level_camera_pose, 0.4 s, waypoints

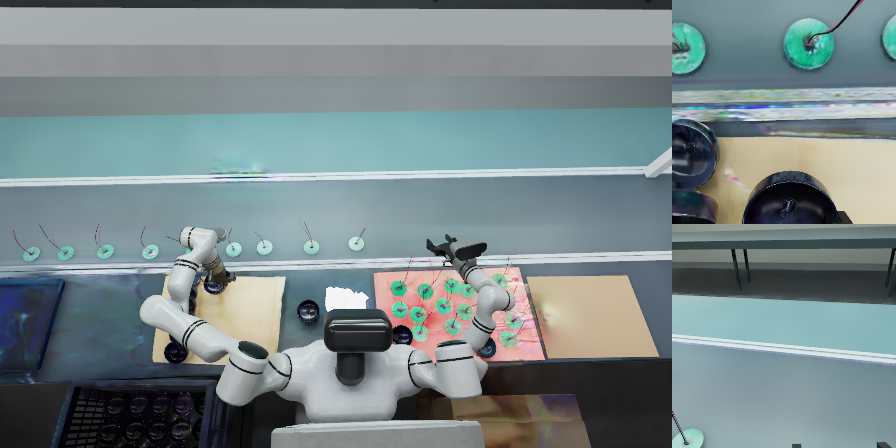R 363 1140 533, -24 57 79, 96 3 27, 64. L -362 1240 417, 0 100 -5, 100 0 2, 3. Camera 1338, 1 89 46, 100 -1 0
R591785383476557579596503527064 L410810354500600495600500502003

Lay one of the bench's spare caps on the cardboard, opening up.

L408816360500600496600500502000
